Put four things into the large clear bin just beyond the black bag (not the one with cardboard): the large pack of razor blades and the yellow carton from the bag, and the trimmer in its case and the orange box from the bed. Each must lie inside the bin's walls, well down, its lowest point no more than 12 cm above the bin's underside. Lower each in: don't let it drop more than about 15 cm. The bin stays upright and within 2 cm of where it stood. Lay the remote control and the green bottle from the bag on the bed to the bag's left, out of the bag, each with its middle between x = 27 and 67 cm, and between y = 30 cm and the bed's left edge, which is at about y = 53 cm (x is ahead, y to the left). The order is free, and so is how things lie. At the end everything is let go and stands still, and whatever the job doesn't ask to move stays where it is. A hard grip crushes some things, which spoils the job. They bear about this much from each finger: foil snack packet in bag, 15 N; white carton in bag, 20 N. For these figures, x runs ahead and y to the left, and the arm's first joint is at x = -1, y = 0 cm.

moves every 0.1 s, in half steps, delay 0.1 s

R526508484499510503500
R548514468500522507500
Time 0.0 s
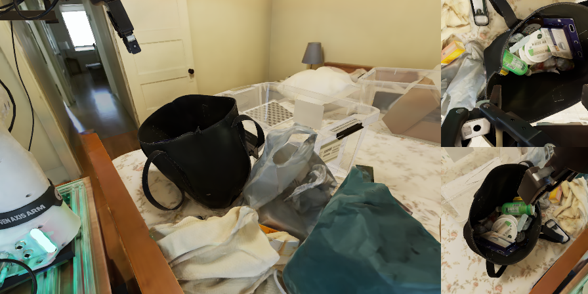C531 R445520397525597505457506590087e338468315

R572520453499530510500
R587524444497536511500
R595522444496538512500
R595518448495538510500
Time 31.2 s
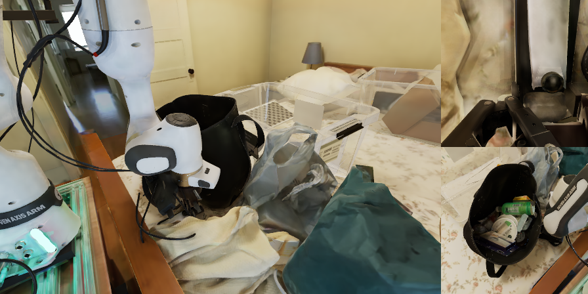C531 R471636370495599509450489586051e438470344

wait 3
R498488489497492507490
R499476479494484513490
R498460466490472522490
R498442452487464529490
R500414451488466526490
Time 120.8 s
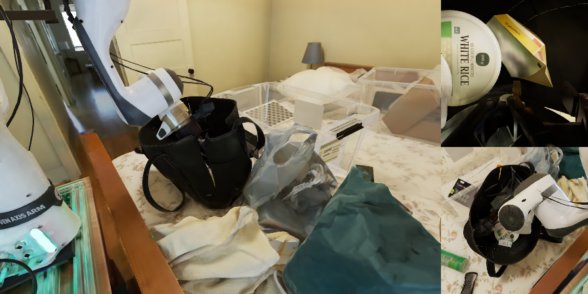C531 R493604389558575469536442427048e414458360

R526508515
R526506515
R525506513
R521506511
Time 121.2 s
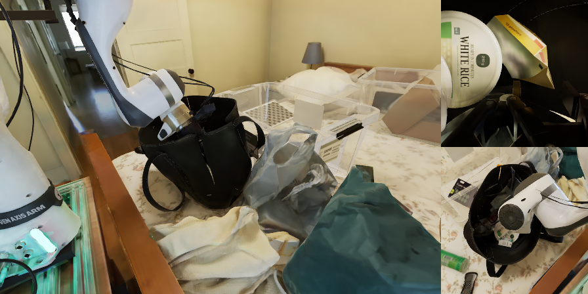C531 R494605390558576470536443426048e415459360

R516508507
R508506505
R502502503
hold
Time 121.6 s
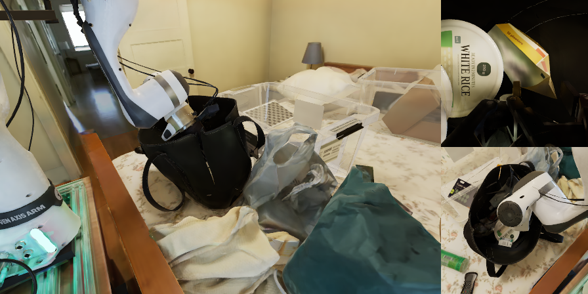C531 R496606391558576470536443426048e417460361

R497496499
R497496499
R497496499
R497496499
R497496499
R497496499
R497496499
R497496499
R506502494500502500500
R514510489
R522516486
R530524484500504500500
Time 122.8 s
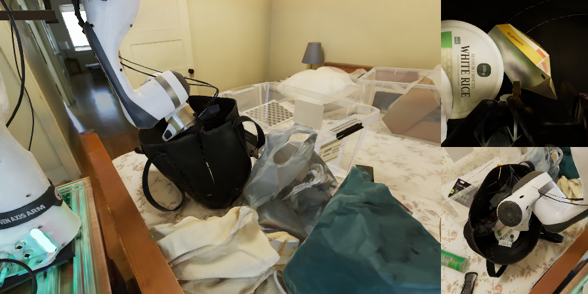C531 R497606391558576470536443426048e418460362

R531534486
R530540488
R525536494
R521534496
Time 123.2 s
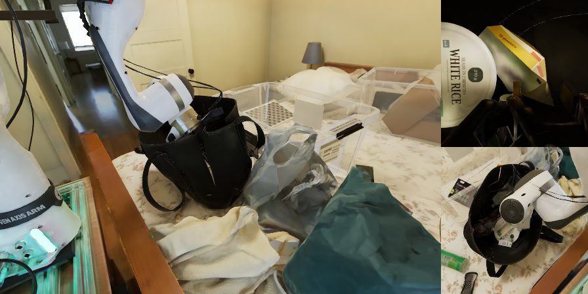C531 R500608388558575469535443426048e420461362

R520532497
R521530496
R518528496
R520526497502500503490
